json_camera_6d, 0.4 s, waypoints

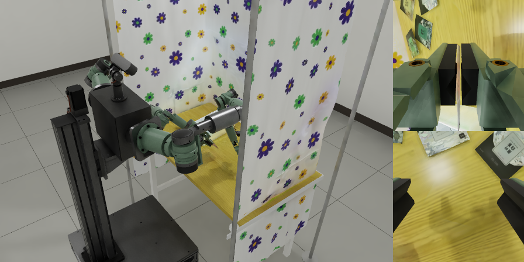R 225 101 1928, 33 74 58, 21 55 -81, 68. L 74 69 1965, 67 48 57, -66 73 17, 3. Camera 1293, 0 -83 -56
{"right": {"position": [0.225, 0.101, 1.928], "rotation": [0.920, -0.390, -0.031, 0.205, 0.548, -0.811], "gripper": 0.068}, "left": {"position": [0.074, 0.069, 1.965], "rotation": [0.336, 0.495, -0.801, -0.665, 0.727, 0.171], "gripper": 0.003}}

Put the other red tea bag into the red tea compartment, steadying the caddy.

{"right": {"position": [0.221, 0.094, 1.939], "rotation": [0.900, -0.435, -0.015, 0.258, 0.560, -0.787], "gripper": 0.070}, "left": {"position": [0.046, -0.051, 2.031], "rotation": [0.592, 0.443, -0.673, -0.722, 0.662, -0.200], "gripper": 0.000}}
